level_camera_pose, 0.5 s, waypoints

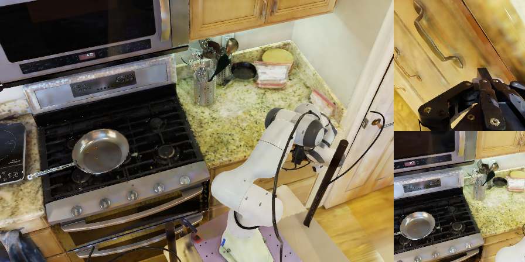R 494 1629 1238, -42 65 63, 36 -52 77, 0. Camera 1556, 0 76 65, 100 0 0
R623907560458565563536448577000

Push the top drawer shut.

R624909563460564565536446576000
